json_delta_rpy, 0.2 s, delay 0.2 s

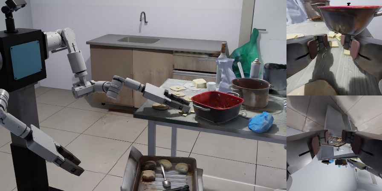R 554 -257 -63, 44 51 -74, -70 71 7, 58. L 861 444 22, 87 31 -37, 32 -95 -4, 58. Base. Head 20 57. Camera 1312 -1273 734, -37 86 -34, 92 40 0

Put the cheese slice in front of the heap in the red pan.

{"right": {"grip": 0.55}, "left": {"position": {"x": 0.5, "y": -1.1, "z": -0.3}, "rotation": {"roll": -0.3, "pitch": -0.2, "yaw": 0.0}, "grip": 0.56}}
